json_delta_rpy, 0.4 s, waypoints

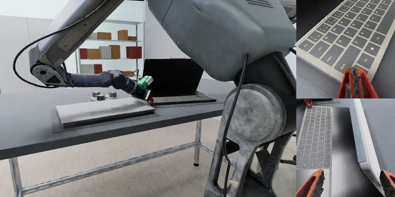R 299 -385 181, 36 79 -51, 93 -35 12, 56. L 291 -16 27, 21 -83 -52, -97 -25 -1, 0. Camera -509 451 254, 85 -48 -23, -49 -87 0

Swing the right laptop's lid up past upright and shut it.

{"right": {"position": {"x": -31.2, "y": 7.9, "z": -24.6}, "rotation": {"roll": -0.4, "pitch": 1.4, "yaw": 0.5}, "grip": 0.68}, "left": {"position": {"x": -1.5, "y": 1.0, "z": -2.9}, "rotation": {"roll": 0.4, "pitch": 0.6, "yaw": 0.5}}}
